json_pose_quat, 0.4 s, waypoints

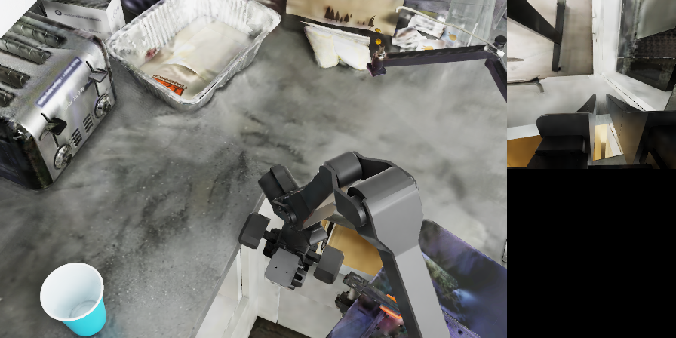R 359 -135 -55, 15 1 -99, 95 27 15, 15. Camera 69 317 1022, 36 -44 -82, -78 -63 0
{"arm": {"position": [0.359, -0.135, -0.055], "rotation": [0.056, 0.603, 0.794, 0.050], "gripper": 0.015}}

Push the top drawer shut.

{"arm": {"position": [0.366, -0.159, -0.055], "rotation": [0.060, 0.603, 0.794, 0.049]}}
